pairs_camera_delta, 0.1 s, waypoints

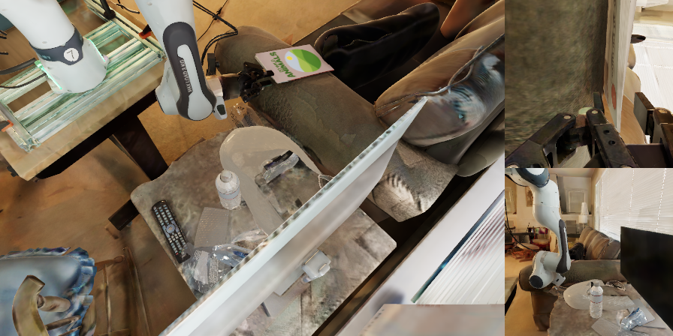R 52 -285 869, 90 -30 32, 9 -58 -81, 34. Camera 814, 0 -45 -89

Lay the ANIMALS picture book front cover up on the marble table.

position x=+5 y=-9 z=+10 rotation rx=+0.6 ry=-3.5 rz=+0.6 grip=+1
